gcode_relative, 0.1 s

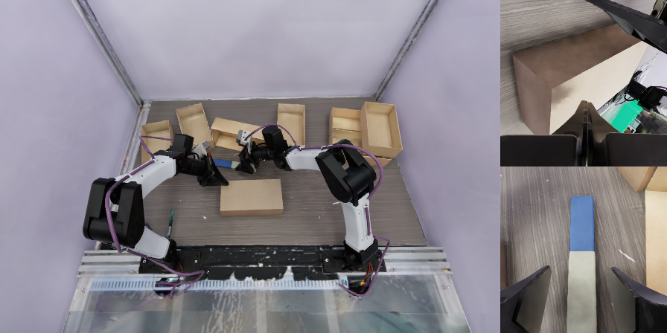R 367 78 49, 15 91 -39, 99 -17 -2, 60. L 260 125 89, 15 -72 -68, 19 -65 73, 0. Camera -113 16 856, 49 2 -87, 0 -100 -3

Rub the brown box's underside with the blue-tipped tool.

T1 G91 G1 X0.3 Y-0.2 Z-1.1 A-0.1 B0.1 C-0.2 S60.2
T2 G91 G1 X0.1 Y0.1 Z-0.4
